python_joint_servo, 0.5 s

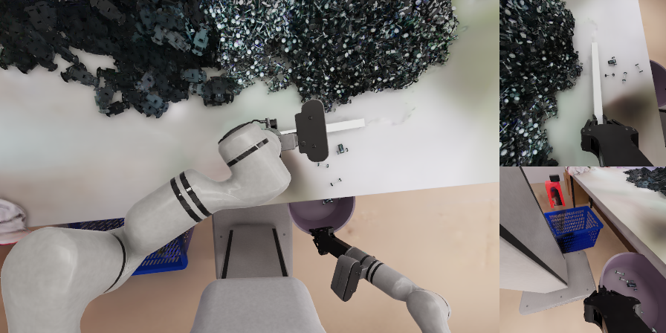R joints -37 94 -121 -92 -109 -47 73, 29 -188 -60, 10 51 -86, 98 -20 0, 2. L joints -78 -117 131 46 112 67 -156, 334 -61 41, 3 -21 -98, -99 -14 0, 19. Camera 363 7 628, -17 0 -99, -2 -100 1
right.servo_j([-0.653, 1.645, -2.111, -1.613, -1.899, -0.825, 1.279])
right.gripper.move(0.002)
left.servo_j([-1.353, -2.049, 2.280, 0.811, 1.953, 1.177, -2.731])
left.gripper.move(0.019)

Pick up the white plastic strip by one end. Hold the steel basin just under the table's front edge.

right.servo_j([-0.647, 1.633, -2.102, -1.603, -1.878, -0.831, 1.262])
right.gripper.move(0.000)
left.servo_j([-1.349, -2.068, 2.284, 0.773, 1.953, 1.152, -2.708])
left.gripper.move(0.000)
